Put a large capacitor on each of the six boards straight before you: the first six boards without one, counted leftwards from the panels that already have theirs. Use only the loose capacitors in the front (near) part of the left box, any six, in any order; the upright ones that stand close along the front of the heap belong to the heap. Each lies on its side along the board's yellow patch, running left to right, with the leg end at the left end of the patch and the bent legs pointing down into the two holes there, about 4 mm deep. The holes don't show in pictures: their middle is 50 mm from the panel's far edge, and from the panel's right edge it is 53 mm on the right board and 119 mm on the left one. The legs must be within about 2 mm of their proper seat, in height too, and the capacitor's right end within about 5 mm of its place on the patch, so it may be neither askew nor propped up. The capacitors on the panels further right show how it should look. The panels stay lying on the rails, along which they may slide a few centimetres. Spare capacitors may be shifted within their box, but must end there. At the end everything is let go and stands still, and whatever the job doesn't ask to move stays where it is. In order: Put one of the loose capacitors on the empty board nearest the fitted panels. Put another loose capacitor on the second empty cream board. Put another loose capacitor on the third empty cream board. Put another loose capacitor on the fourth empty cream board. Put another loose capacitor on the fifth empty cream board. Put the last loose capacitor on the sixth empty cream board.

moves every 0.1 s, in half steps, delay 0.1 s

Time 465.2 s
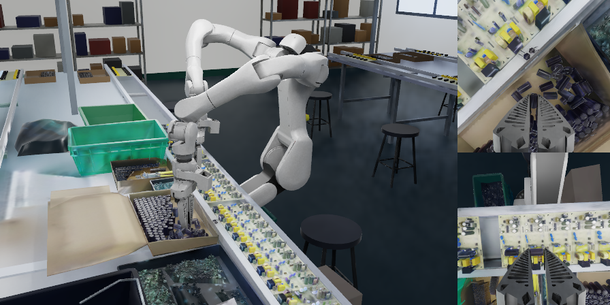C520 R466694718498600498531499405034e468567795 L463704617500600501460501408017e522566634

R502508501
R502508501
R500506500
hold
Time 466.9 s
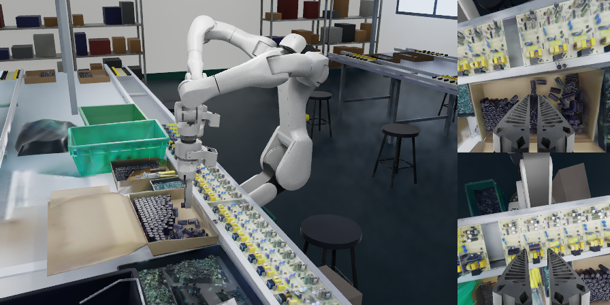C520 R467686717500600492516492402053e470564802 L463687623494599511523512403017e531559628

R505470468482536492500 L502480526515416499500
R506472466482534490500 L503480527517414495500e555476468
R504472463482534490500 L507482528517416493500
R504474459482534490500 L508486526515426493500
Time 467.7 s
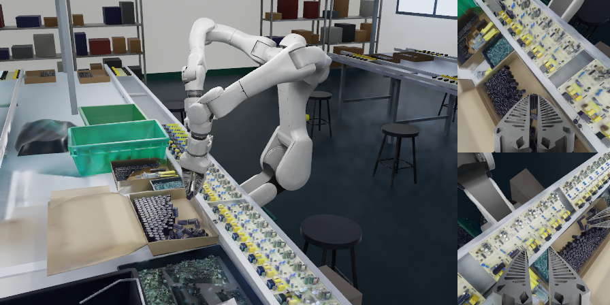C520 R467675700504594467463470412053e471569811 L464682635483596524596522480017e549554619

R507486460485534482500 L509492529519434488500e546512478
R506486460485532482500 L512496532522432484500
R506486458485532482500 L514500532520434484500
R506486458486532480500 L508494532520436484500
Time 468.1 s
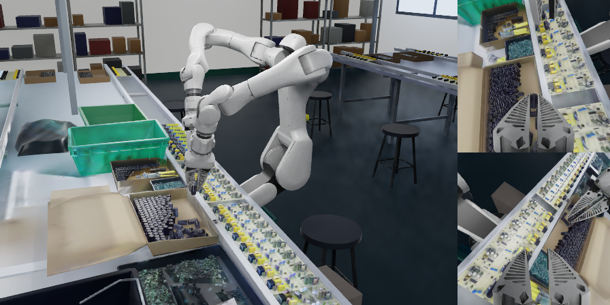C520 R468672691507589455440468427053e471575812 L465680641479593530595512529017e556554616

R506488458486530480500 L512494534522436484500
R503490455486530480500 L512496532523436483500e524518487
R503492455486530478500 L512498532524438481500
R502496456486528478500e498546495 L519508532525438477500
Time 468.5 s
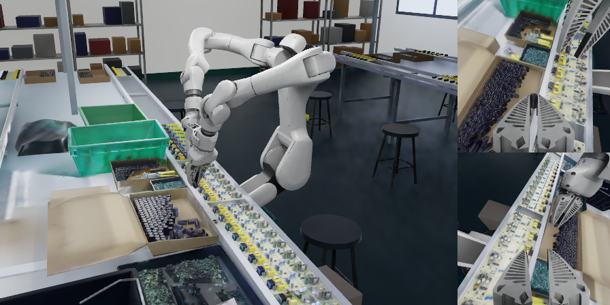C520 R469669682508583445421472445053e470581811 L466678648474590535573494569017e560556614

R502498458486526478500e498548495 L520506533526438475500
R506508464489522477500 L518504534526440475500
R504506463490520480500 L514504532526442475500
R505508461492516487500 L512502532528442476500
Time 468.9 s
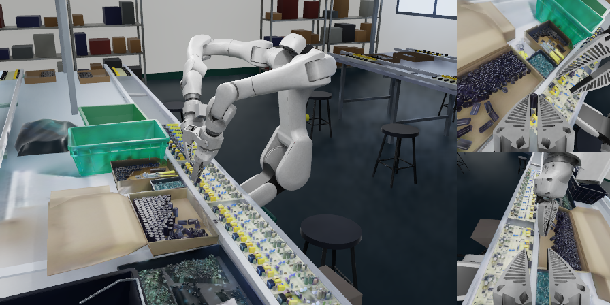C520 R469670674510577437410480462053e470588810 L469677656471587540534470589016e562558613

R507512460493510489500 L511500529528444476500e514528490
R509516467496504494500 L508500526525450477500e511524491
R507518468 L510506525523456476500
R507514473 L502502520519464483500
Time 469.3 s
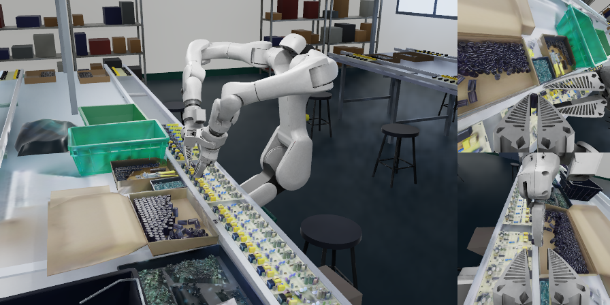C520 R470673669510575435407483466053e469592807 L470677662470584545499453588016e564561612

R506510477 L492496516515472488500
R504506482 L496496511509486493500
R505504485 L497500503
R504498489
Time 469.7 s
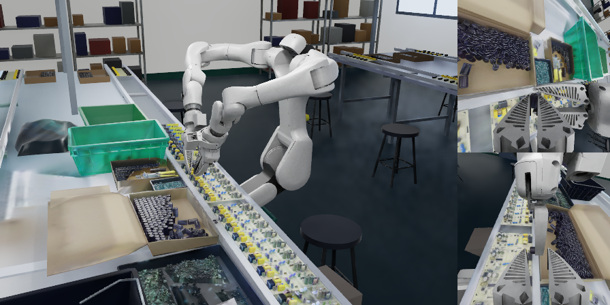C520 R470676666510575435407483466053e469594804 L470676665469583547481446582016e564562611

R503496492
R500494494e501510498
R500494494
R503496499
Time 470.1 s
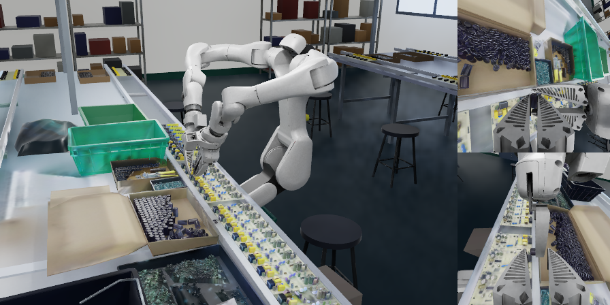C520 R471676665510575434407483466053e469595803 L470676664469583547481446582016e563562612

R502496501
R503496499
R503496499
R503496499
hold
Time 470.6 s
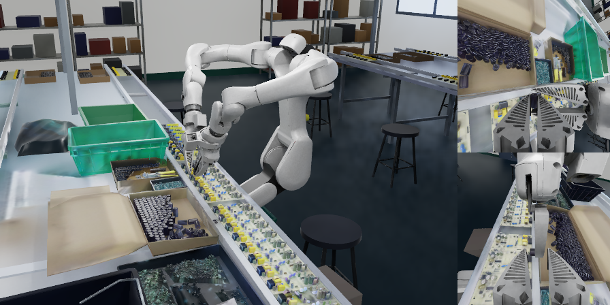C520 R470676665510574434407483466053e469596803 L470676665469583547481446582016e563562612

hold
hold
hold
R500500500500500500478
R500500500500500500478
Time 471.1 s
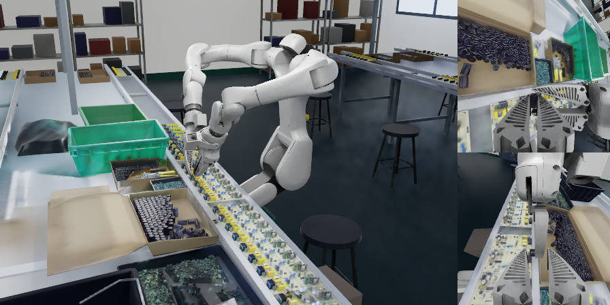C520 R471676665510574434407483466047e469596803 L470676665469583547481446582016e563562612

R500500500500500500490
hold
hold
hold
R500500500500500500506
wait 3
L501500498500500500514
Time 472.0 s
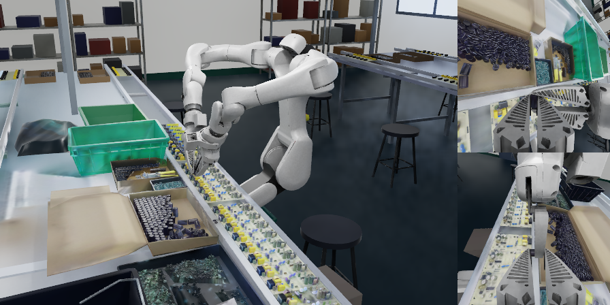C520 R470676665510574434407483466034e469596803 L470676665469583547481446582016e563562612

L501500498500500500511
L500498500499500502507
hold
hold
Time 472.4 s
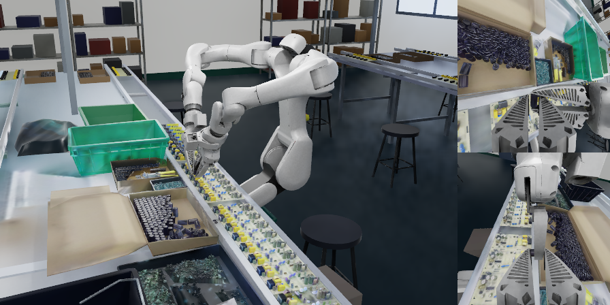C520 R470676665510574434407483466034e469596803 L470676665469582547481446582026e564562611

L498500495
L501492492
L504486489
L510478484
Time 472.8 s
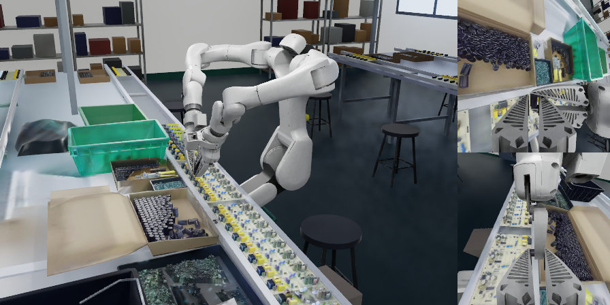C520 R470676665510574434407483466034e469596803 L470675664469582547482446582026e565562611

L512472483
R500496506502496507500 L508478471491502495500
R498490512504490514500 L503484461484506492500
R495492520507482528500 L494496451478508490500
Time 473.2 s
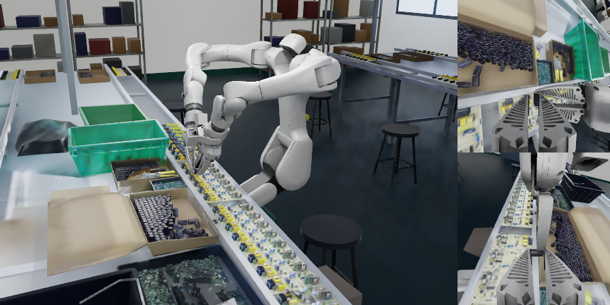C520 R471675665509575435409479463034e468594803 L472671658471586542481452586026e564559612

R494494523510476537500 L489506447478508490500
R498494529515466548500 L486516444479510488500
R497494533518462553500 L485524440477510488500
R500494536520458551500e495442477 L485532440477510488500
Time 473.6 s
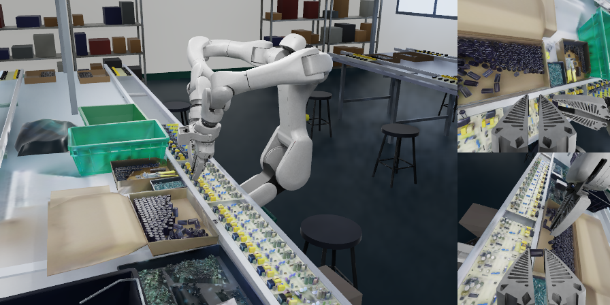C520 R471675671498582443430458442034e468585801 L468673645479593529483467593026e553554617

R499496540525456549500e497438472 L484534442479510488500
R499502544530454542500 L486538442479510486500
R500502542533452539500 L487542445479510486500
R503500541536448531500 L488544449479510486500
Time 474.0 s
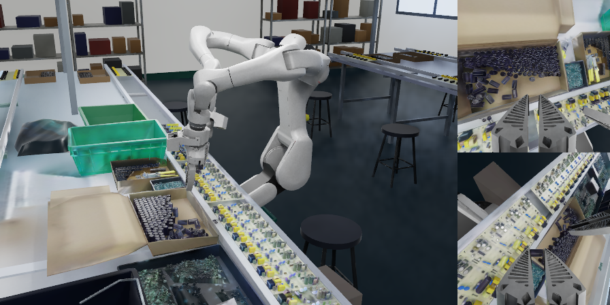C520 R470677681487590459466457416034e468572795 L463679632487598516487483598026e540554624

R505504542538446524500 L489544454482510485500
R498506544540444514500 L490544461484508486500
R499510546540444506500e506478466 L493546466485508488500
R497514545537446498500e500504468 L496546475487508489500
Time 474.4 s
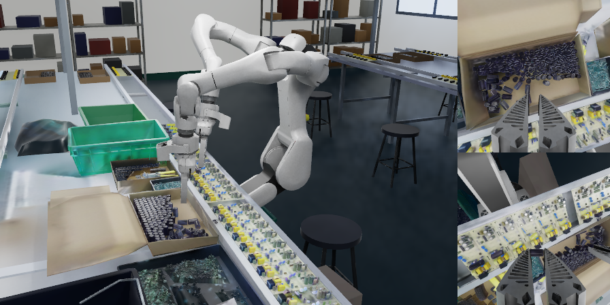C520 R472679692489598482507482402034e469562787 L459686623495600504492496600026e527558633

R502520543534450493500 L498546480489506490500e448524552
R503530541524464491500 L503544491494504494500e460520541
R504542544515476494500 L492536497
R500548532508488496500 L492528504
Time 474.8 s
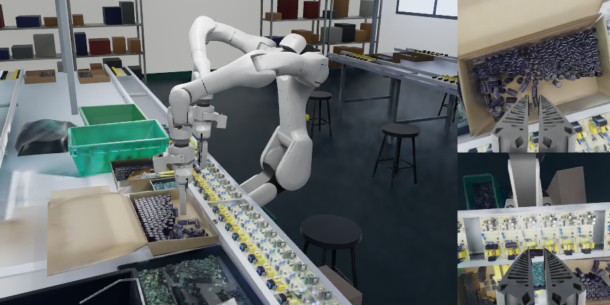C520 R472684701497600497532498405034e469564782 L459694620499600499494501600026e520563639

R500546513 L501530503
R499528502 L504520499
R500512500 L505510498
R494504498 L503506497e493504508
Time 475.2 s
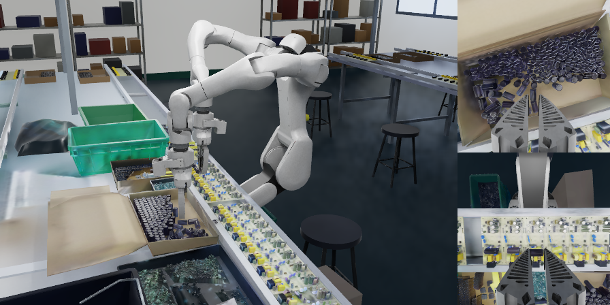C520 R473690703498600499535499406034e468567782 L459697621499600500494500600026e519564640

R494502500 L503504497e493502508
R494502500 L495498507
R494502500 L497498508
R494500498
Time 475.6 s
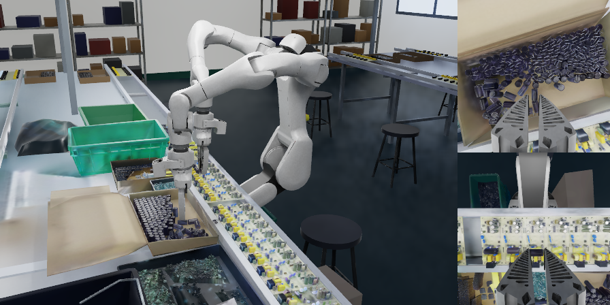C520 R473690703498600499535499406034e468568782 L459698620499600499495501600026e518564640

R496500499
hold
hold
hold
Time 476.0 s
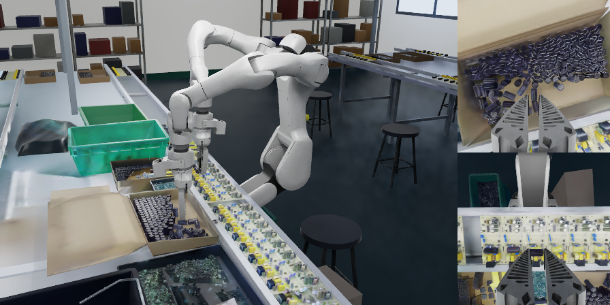C520 R473690703498600498534499406034e468568782 L459698620500600499494501600026e518564640

hold
R500502500 L497504501
R498506499 L497510501499500497500
R498508499 L498514499
R498506499 L504514499
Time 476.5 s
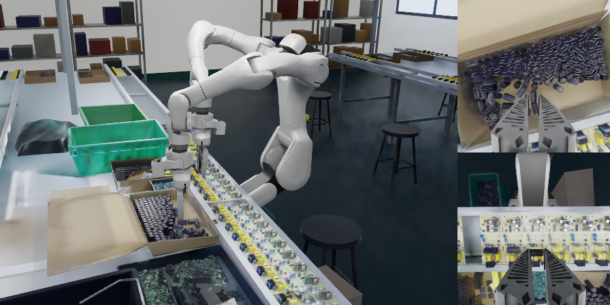C520 R472691703498600498534499406034e468568782 L458698621499600499494501600026e517565641

R500506500 L509514499
R500508500 L508514496
R500508500 L506514496
R501506498 L504514495
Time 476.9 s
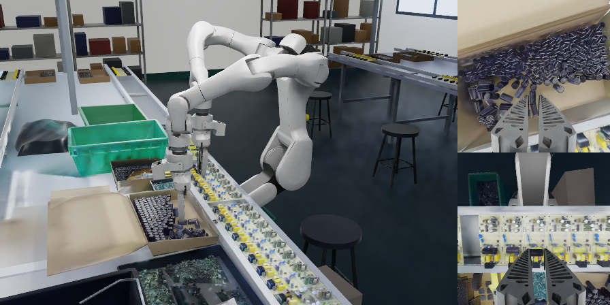C520 R472692703498600498534499406034e468569781 L459701621500600499494501600026e516567642

R501506498 L502514494e492502512
R500506500 L502514494e491502514
R498506499 L493508502
L496504501
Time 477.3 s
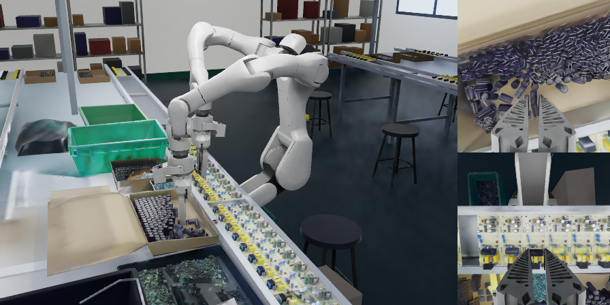C520 R472693702498600498534499406034e468569781 L459703621501600499495502600026e515568644

L501508498
L503512499
L503512499
L501506498
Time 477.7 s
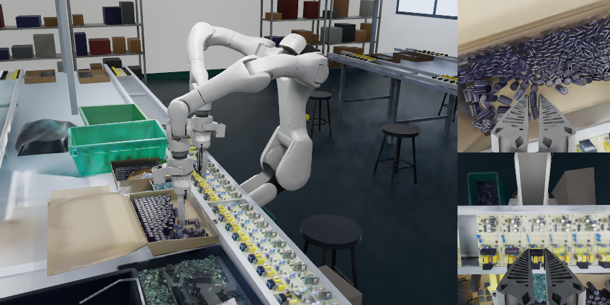C520 R472693702498600498534499406034e468569781 L459704621500600499494501600026e515568644

L501504498
L503504497
L503504497
L503502497
L503502497
L503502497
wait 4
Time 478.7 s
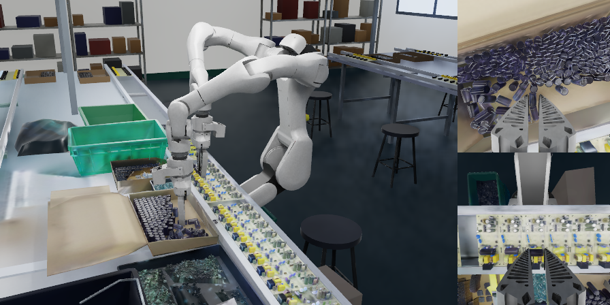C520 R472693702498600498534499406034e468569781 L459705621501600499494501600026e515569644

L501500498500498500486
R500502500 L501500498500498500486
R500504500 L499500502500500500493
R500504500
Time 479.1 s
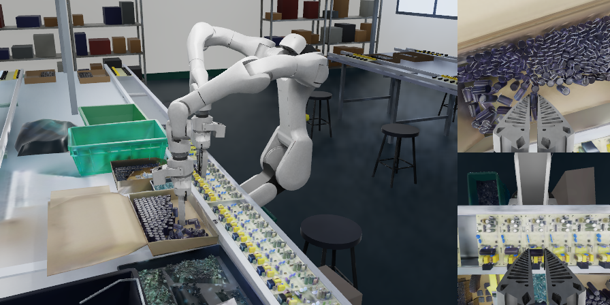C520 R472693702498600498534499406034e468570781 L459705620501600498494502600016e515569644

R500506500 L499498502
R500506500
R500506500 L499496502502500501506
R500504500 L499496502
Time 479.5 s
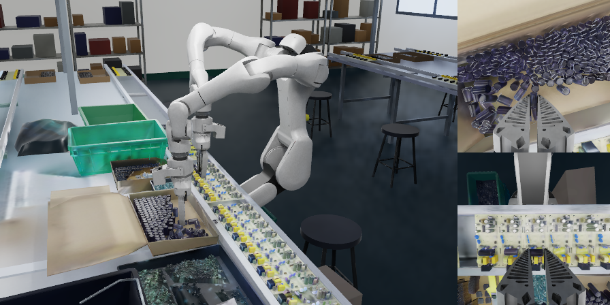C520 R472695702498600498534499406034e468570781 L459705620501600499494501600016e515569644

R500506500 L498494499
R500506500 L498492499e497490509
L499494497e497490509
L490492505
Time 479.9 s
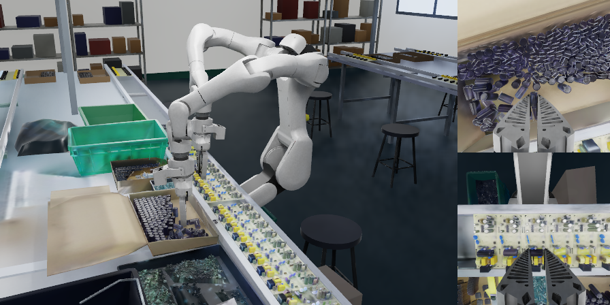C520 R472696702498600498534499406034e468571781 L460705620501600499494502600016e515568644

L494496506
L497496503
L497498503
hold
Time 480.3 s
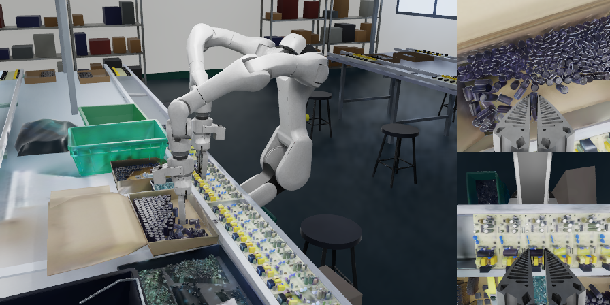C520 R472696702498600498534499406034e468571781 L459704620501600499494501600016e515568645

hold
hold
R500500500500500500520 L500478500
R500500500500500500520 L500456500
R500486500500500500513 L503436499500508500500
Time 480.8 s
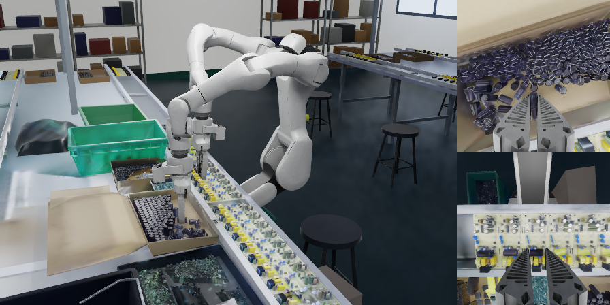C520 R472696702498600498534499406051e468570781 L459700621500600499494501600016e516564644

R500472500 L503428499501518503500
R502458501497492501500 L507442505504542506500
R508450496496484501500 L509458511507562509500
R506452489490470499500 L509470522509570511500
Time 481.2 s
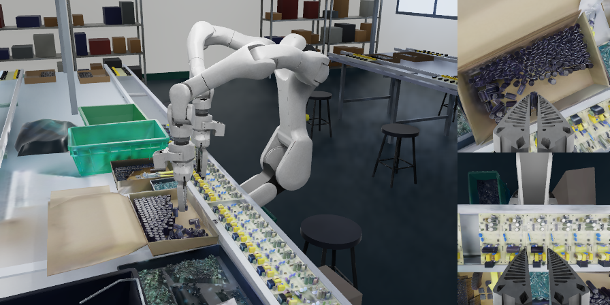C520 R472690703497600498538499407052e468568783 L460690622498600503522498598016e522555641

R505456480485460499500 L509472529508570513500
R506458477483454500500 L510476533507570515500e564468450
R506458470480450502500e498508531 L510478533507570517500e566478449
R507462468482450504500e496514528 L515482535508568520500
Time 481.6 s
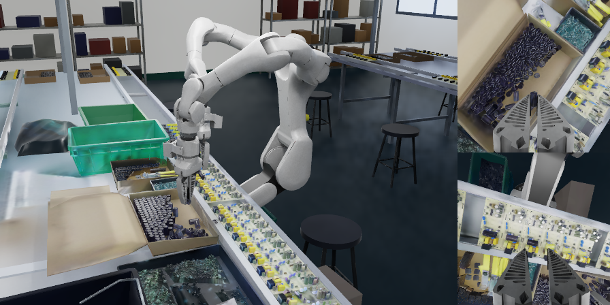C520 R471682698498599485565490425052e468566788 L461686628491599511566498575016e533548633

R508468471482452504500 L515482537505568521500
R507470468481452506500 L511480540505570523500
R505472468482454509500 L511482540503570522500
R507474467482454511500 L511482540503568522500
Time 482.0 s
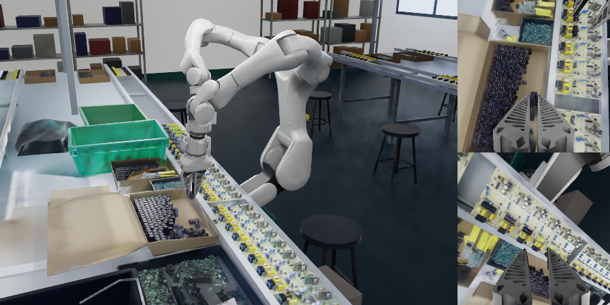C520 R470677691499596473585486449052e468568792 L463684634485597518591507540016e542546626

R512476466482452511500 L513484541502568524500e557522458
R512480466482454511500e496534518 L516486539499568527500e560530455
R510482465481456512500e496538518 L518492540499566527500
R513490469482456515500 L515490541499566527500
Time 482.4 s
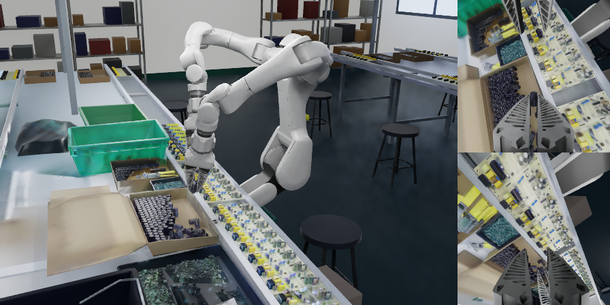C520 R470672681501590457599492486052e467572795 L466681644479594528596525487016e553550619

R512488464481456517500 L513488541498566529500e538528475
R512488460479458518500 L515490537496564530500e541532474
R509488455479460518500 L518496538496562530500
R511494457481466517500 L518494540495562532500
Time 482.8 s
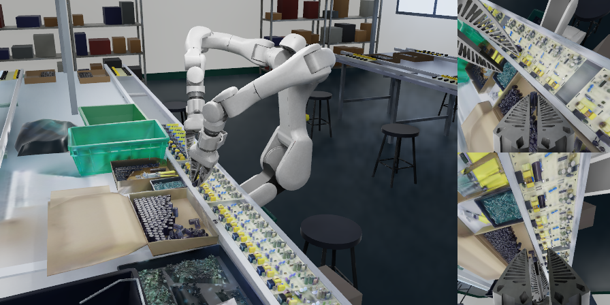C520 R470670673503584446598507517052e467578798 L469678652473590536572543446016e560554615

R509502461481470517500 L515492541495562532500
R512516464487478512500e499534497 L512492538494554530500
R512524464492486506500 L512496532493548527500
R512526466496494501500 L505494527494538523500
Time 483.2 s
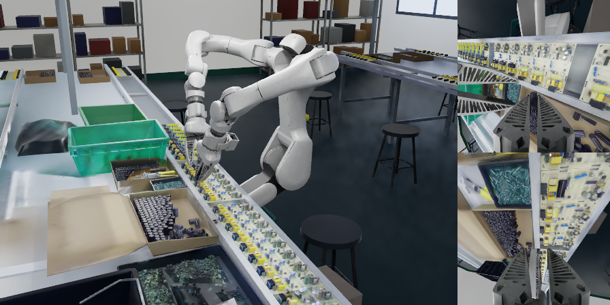C520 R471673666505580440593518531052e467582798 L471675660469585543534552422016e563556613

R508526471 L500494523496530518500
R503520478 L499498515497516509500
R501514484 L502502505
R499506491
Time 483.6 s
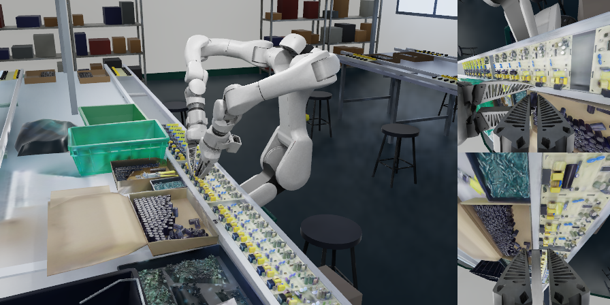C520 R472677662506579439593518532052e466586795 L471674664469583546520553417016e565557613

R498500495 L498502493
R497498497 L498502493
R497498497 L498502495
R497498497 L498502495
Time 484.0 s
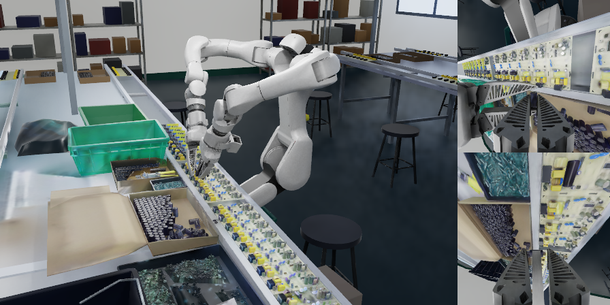C520 R472677661506579439593518532052e466586794 L472674664469583545520553417016e565557613

R497498497 L499502497
R496498499
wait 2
R501498498
R501498498498498499500
hold
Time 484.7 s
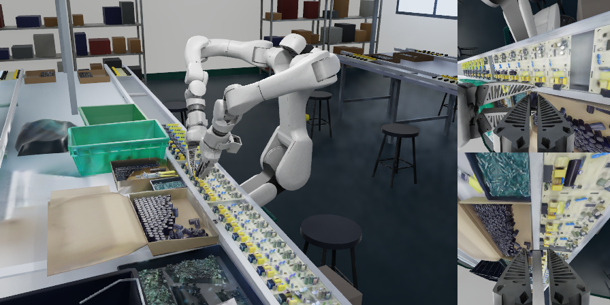C520 R472677661506579438593519532052e466587794 L471674664468583545519552417016e565557613

hold
hold
hold
hold
hold
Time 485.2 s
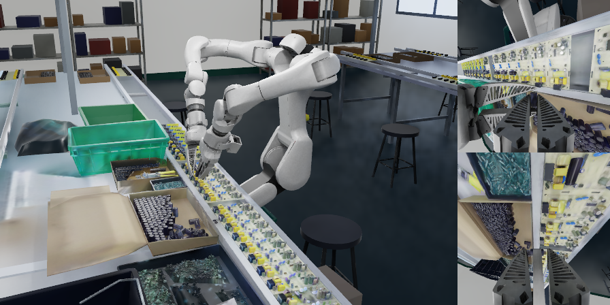C520 R472677661506578438593518532052e466587794 L471675664468583545519552417016e565557613

hold
hold
R500500500500500500478
R500500500499500502478
R500500500499500502490
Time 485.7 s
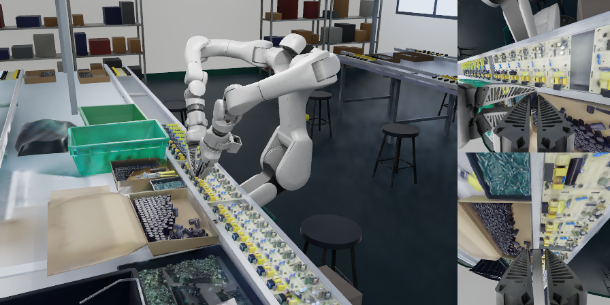C520 R472677661506578438593518532034e466587794 L471674664468583545519552417016e565557613

hold
hold
hold
R500500500500500500506
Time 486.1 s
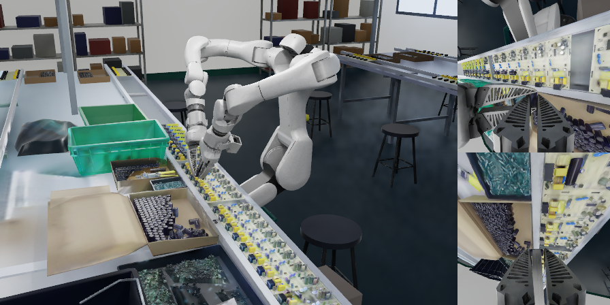C520 R472677661506578438593519532034e466587794 L471674664468583545519552417016e565557613

hold
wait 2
L500500500500500500514
L500500500500500500511
L500500500500500500506
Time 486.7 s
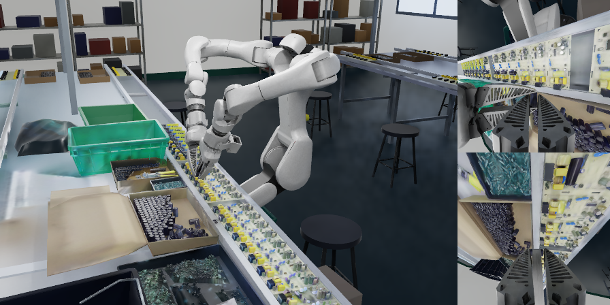C520 R472677661506578438593519532034e466587794 L471674664468583545519552417023e565557613

hold
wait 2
L505486493
L509474486
L511468481501492492500
